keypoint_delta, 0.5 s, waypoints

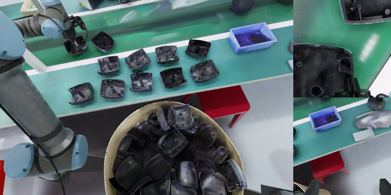R 567 320 193, 6 86 50, 98 4 -18, 87. L -481 724 645, -6 100 -3, 60 1 -80, 8. Camera 766, -9 91 39, 100 10 0

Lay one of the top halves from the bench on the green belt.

L500506500495500504505501492
